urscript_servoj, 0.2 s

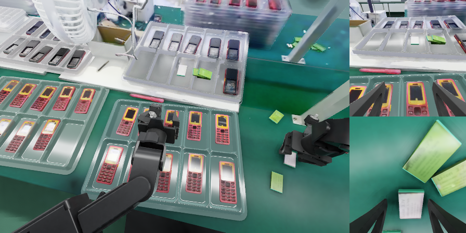R joints -37 68 77 -113 -114 -61 29, 367 -366 16, 0 0 -100, -41 -91 0, 59. L joints 2 -19 -56 112 3 49 -26, 475 60 110, 95 -16 -26, -16 -99 -1, 69. Torso joints 51. Base. Camera 217 26 529, 50 0 -86, 0 -100 0
servoj([-0.6471, 1.1912, 1.3524, -1.9783, -1.9878, -1.0618, 0.5014]) # right
rq_move(104) # right
servoj([0.0336, -0.3275, -0.9786, 1.9531, 0.0587, 0.8530, -0.4586]) # left
rq_move(78) # left
set_torso([0.051])
set_base([0.000, 0.000, 0.0000])

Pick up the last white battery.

servoj([-0.6421, 1.1883, 1.3560, -1.9699, -1.9877, -1.0472, 0.5007]) # right
rq_move(102) # right
rq_move(76) # left
